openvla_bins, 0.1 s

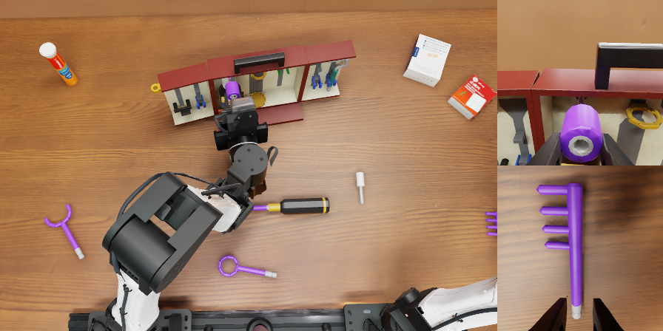R 546 149 852, 0 44 90, 100 8 -3, 20. L -29 -132 843, -18 -92 36, 98 -18 5, 26. Camera 919, 0 -32 -95

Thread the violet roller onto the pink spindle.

128 128 128 128 128 128 53 127 127 130 126 128 128 0
